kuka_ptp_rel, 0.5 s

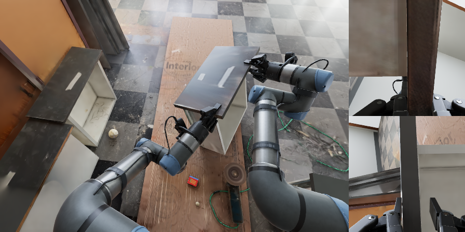R joints -100 -140 -46 -35 138 50, 910 -350 489, 63 64 -44, -21 -40 -89, 39. L joints -111 -125 -100 48 76 -114, 655 -209 485, 82 -56 7, 16 35 92, 22. Camera 256 -72 1091, 49 5 -87, 11 -99 0

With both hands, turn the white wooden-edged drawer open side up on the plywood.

R: PTP_REL {A1 -0.10, A2 -0.10, A3 -0.22, A4 -0.23, A5 1.95, A6 -0.65}
R: GRIP(38.3)
L: GRIP(0.0)
